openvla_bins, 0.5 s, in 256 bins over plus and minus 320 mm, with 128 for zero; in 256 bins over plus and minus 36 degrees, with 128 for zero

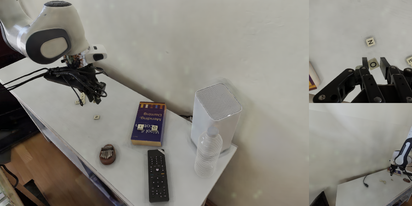R -227 -14 761, 7 71 70, -91 -23 33, 24. Camera 595, -5 -72 -70

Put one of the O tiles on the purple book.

174 138 116 129 145 145 0
